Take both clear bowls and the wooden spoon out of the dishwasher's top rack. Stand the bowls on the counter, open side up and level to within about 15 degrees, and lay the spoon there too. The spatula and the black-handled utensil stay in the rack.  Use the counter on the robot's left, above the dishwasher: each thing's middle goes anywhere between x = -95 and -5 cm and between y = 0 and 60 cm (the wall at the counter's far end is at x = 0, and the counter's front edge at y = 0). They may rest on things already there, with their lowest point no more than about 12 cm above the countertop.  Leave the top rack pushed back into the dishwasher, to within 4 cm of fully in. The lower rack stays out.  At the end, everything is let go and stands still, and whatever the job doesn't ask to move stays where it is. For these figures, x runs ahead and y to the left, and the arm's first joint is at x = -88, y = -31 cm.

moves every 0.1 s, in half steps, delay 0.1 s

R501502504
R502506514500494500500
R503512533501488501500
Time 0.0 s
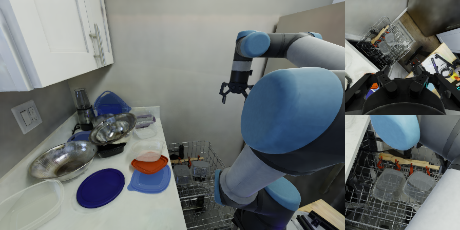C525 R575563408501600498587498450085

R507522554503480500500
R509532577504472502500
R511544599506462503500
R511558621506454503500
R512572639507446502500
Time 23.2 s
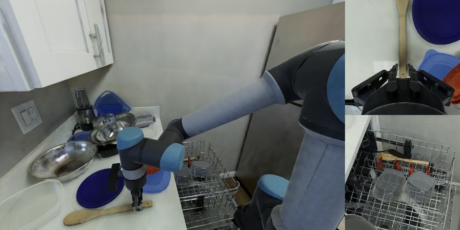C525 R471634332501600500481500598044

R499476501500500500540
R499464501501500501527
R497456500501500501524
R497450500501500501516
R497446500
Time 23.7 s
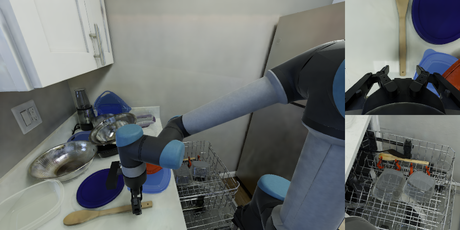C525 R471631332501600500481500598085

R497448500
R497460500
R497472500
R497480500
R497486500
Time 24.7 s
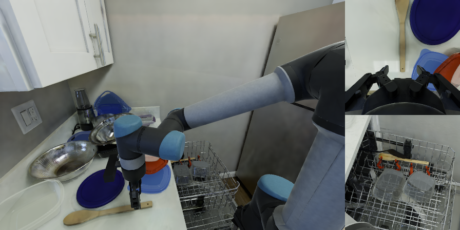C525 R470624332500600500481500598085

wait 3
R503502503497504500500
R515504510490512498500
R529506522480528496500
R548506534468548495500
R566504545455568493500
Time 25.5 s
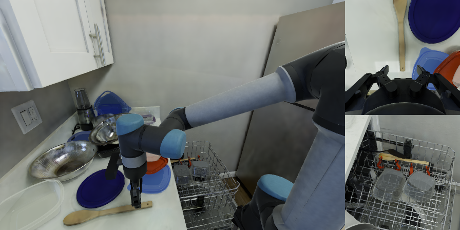C525 R473625335501600493490507599085

R579498552442588491500
R584488555430606492500
R584476555420622493500
R576462558411638495500
R563446564404648499500
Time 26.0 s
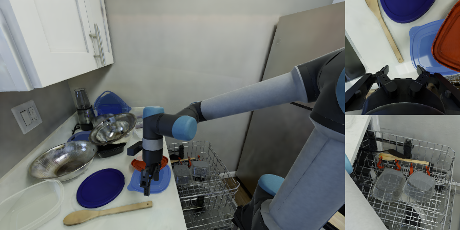C525 R484623342494593463537537585085

R548430575399656504500
R535416593395662508500
R524406614393662515500
R521400637393660520500
R523398656397656528500
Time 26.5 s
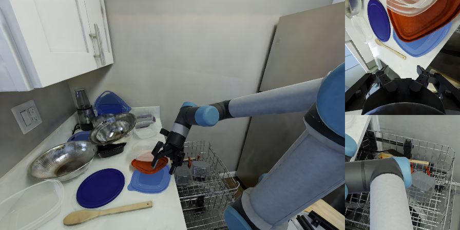C525 R491612355449564443576565505085

R531402671403646531500
R539410677411636534500
R549420673421622535500
R554434658434604534500
R553448633447584531500
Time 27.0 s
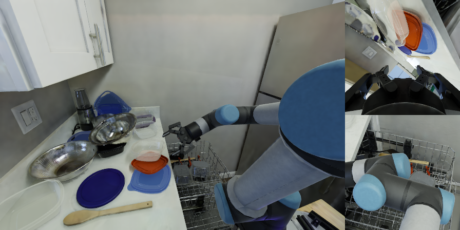C525 R495598380409531474540559430085

R546464599462562524500
R532478563475540518500
R520488536485522511500
R509494519491512505500
R505498509496506501500
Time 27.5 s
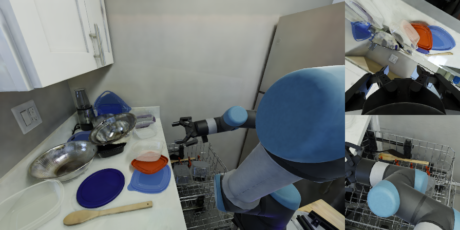C525 R501593392402519494514549414085

R503500506
hold
hold
hold
hold
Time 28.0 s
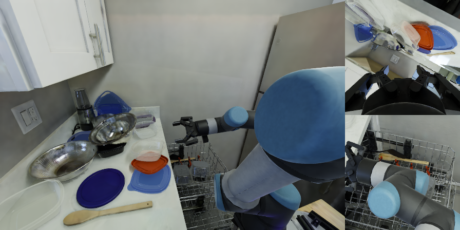C525 R501593392402519495513548413085

hold
R499500501499500501500
R497496508491502505500
R494492520483508511500
R490488536471514516500
R487484553458520523500
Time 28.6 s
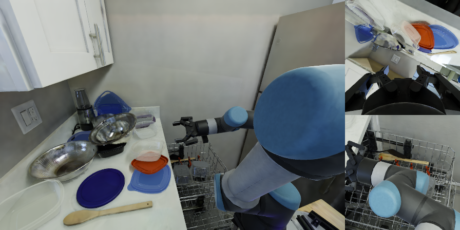C525 R501593394401516497510545411085

R486484573445526529500
R487488592432530536500
R489496611422536543500
R495508630411542548500
R503524647401546552500
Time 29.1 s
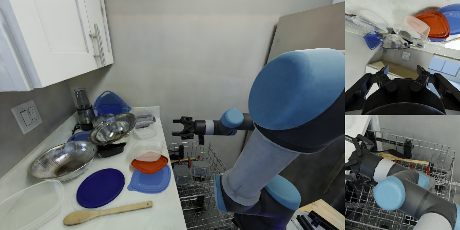C525 R499591406400499510490514401085

R514546662393550553500
R525570671388554555500
R538600675382558558500
R552630676379562558500
R565664669378566559500
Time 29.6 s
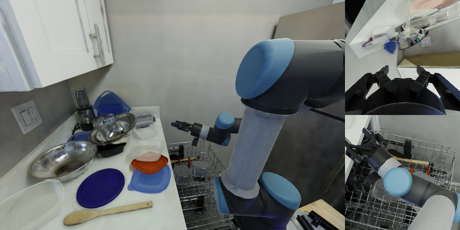C525 R502600431410486542469453418085

R577694656379570558500
R589722636381574557500
R570678596411558542500
R579694576414560539500
R587708555418562538500
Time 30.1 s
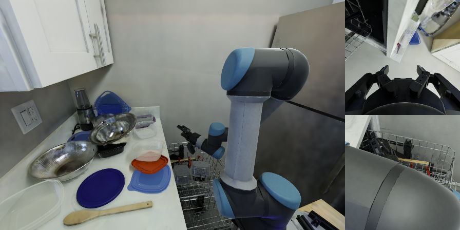C525 R515630453436500577470408476085

R599732539415570538500
R580688524434556529500
R588696506434560526500
R594700486438562522500
R604710471437566520500
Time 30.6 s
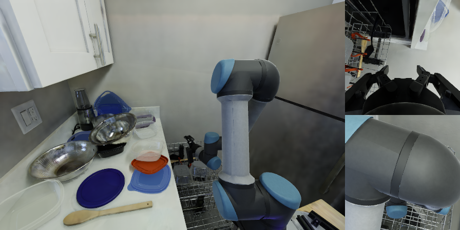C525 R527658457459521589483403516085

R612712453438568519500
R611702440443568515500
R606682432450564511500
R594658428457558507500
R582630432466548504500
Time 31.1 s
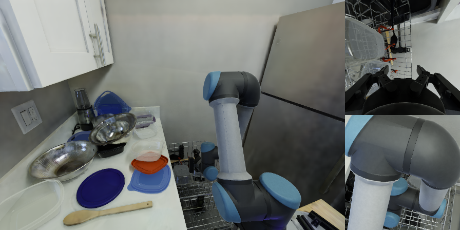C525 R543687449488546588503412547085

R566600441474538502500
R547572456482528501500
R529546470489518500500
R515526484494510500500
R506514492
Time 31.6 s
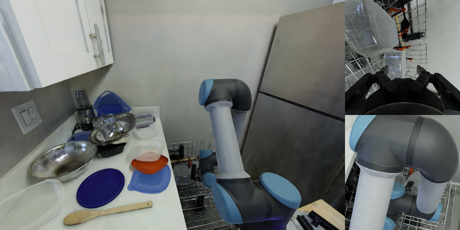C525 R552700442502555583512417555085

R502508496
R499504499
R499504499
R497504500
hold
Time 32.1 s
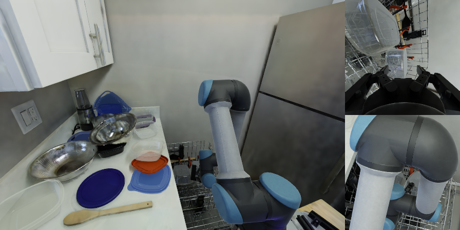C525 R552700441503556583513417555085

hold
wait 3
R500510503
R500522506
R500532508
R498538510
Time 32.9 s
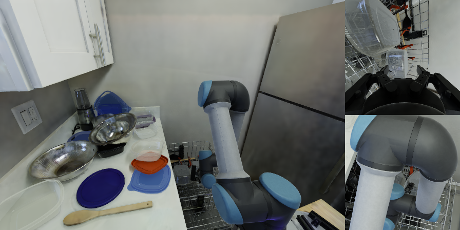C525 R552702442503556583512417555085

R497538511
R497538511
R498534510
R498532510
R500530508
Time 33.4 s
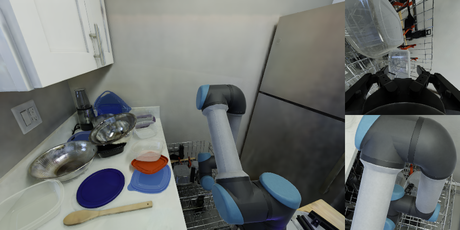C525 R551708444503556583512417555085

R500526508
R500524506
R500520508
R501516510
R500512511
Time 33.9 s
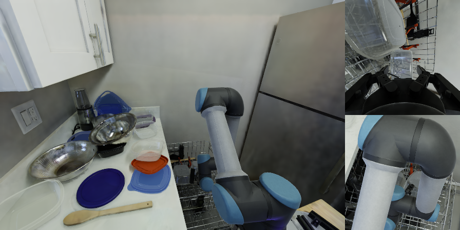C525 R551711445503556583512417555085

R501510513
R502508511
R501508510
R503508509
R503506509
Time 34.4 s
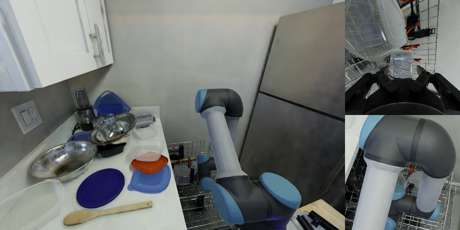C525 R551713447503555583512417555085

R503506509
R501506507
R501506507
R503506506
R503506506
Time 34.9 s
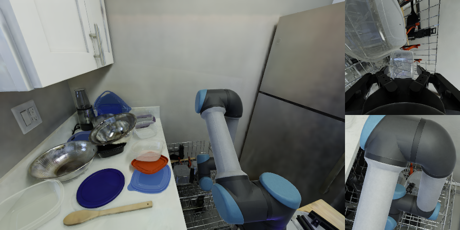C525 R551714448503555583512417555085

R503506506
R503506506
R501504507
R501504507
R503504506
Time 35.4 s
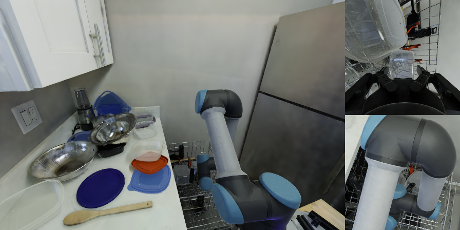C525 R551714449503555583512417555085

R503504506
R503502503
hold
hold
hold
R503500500499500499460
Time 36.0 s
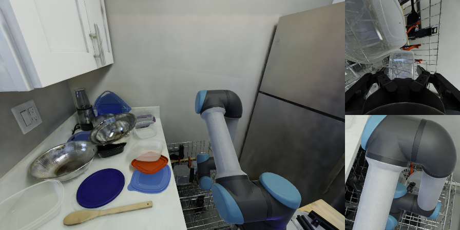C525 R551715449503556583512417555085

R501500499499500499460
R501496499500500500460
R501494499
R500488500500500500460
R500484500500500500460
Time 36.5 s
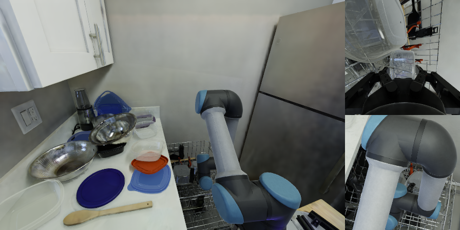C525 R551715449503556583512418555074

R500472500500500500460
R499462501
R499454501
R500450503
R499446501
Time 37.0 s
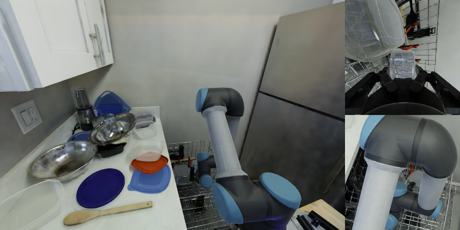C525 R551711449503557582512418556074

R499446501
R500444500
R500446500
R500446500
R500446500
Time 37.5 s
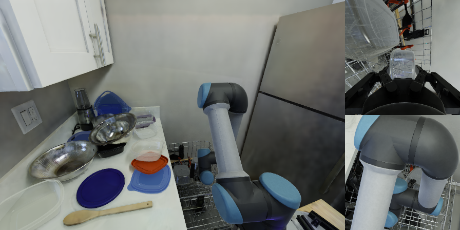C525 R552703449503557582512418556074

R499446501
R499446501
R499446501
R499448501
R499448501
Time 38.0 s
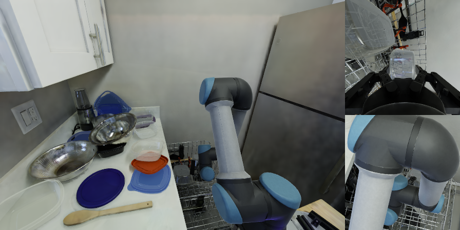C525 R552696449503557582512418556074

R500446500
R500446500
R500446500
R500446500
R499448501
